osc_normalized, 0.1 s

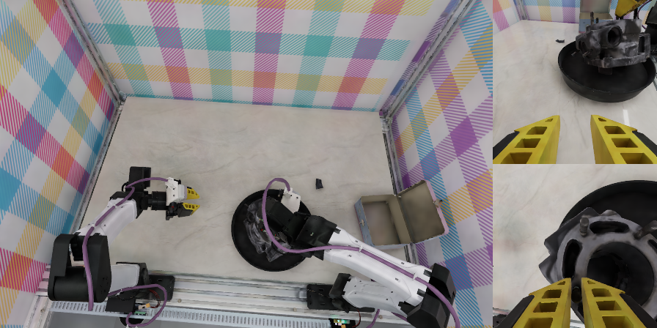R 192 -72 171, 50 29 -82, -15 -90 -41, 8. L 243 153 130, 17 -92 -35, -98 -18 1, 26. Camera -90 -10 1000, 48 1 -88, 5 -100 1

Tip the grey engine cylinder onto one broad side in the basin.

[0.000, 0.005, 0.000, -0.001, 0.000, -0.005, 1.00, 0.000, 0.000, 0.000, 0.000, 0.000, 0.000, 0.43]
